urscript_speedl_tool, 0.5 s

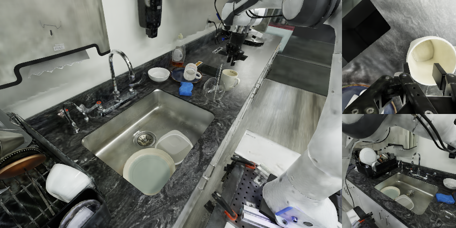R 377 379 924, 5 100 4, 28 3 -96, 38. Camera 542, 4 66 75, 100 -7 0

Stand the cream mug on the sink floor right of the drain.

speedl(in_tool([0.015, -0.010, 0.005, -0.05, -0.04, 0.05]), a=5)
rq_move(145)
